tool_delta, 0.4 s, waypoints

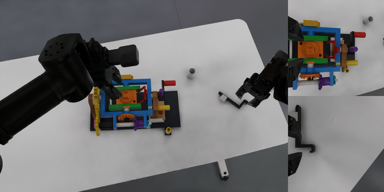R 385 1054 394, -1 100 1, 77 2 -64, 29. L -80 868 367, 30 95 2, 4 0 -100, 35. Camera 1099, 0 93 37, 100 0 0

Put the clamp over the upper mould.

R499502531500500500498 L500500500500500500502
